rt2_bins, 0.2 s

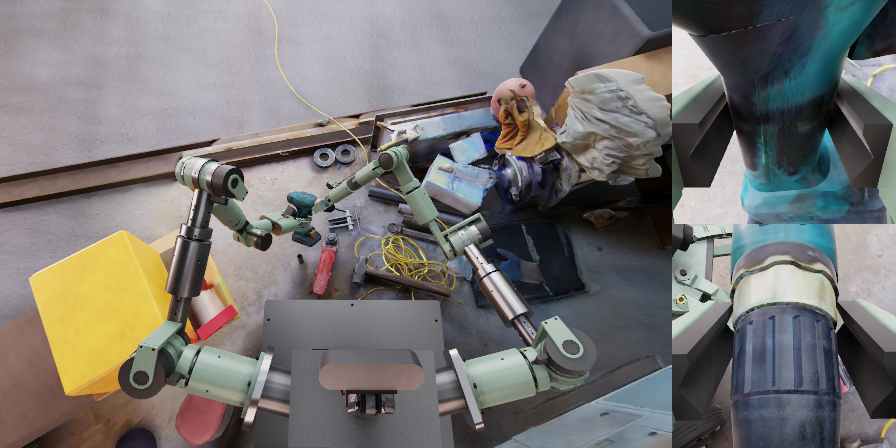R 527 104 317, -7 59 -80, 67 -57 -47, 47. L 523 174 222, 46 -47 -75, -54 -82 18, 42. Camera 2 56 1491, 36 0 -93, 1 -100 1

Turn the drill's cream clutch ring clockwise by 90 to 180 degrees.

0 128 127 128 114 105 141 248 128 128 128 128 128 128 255
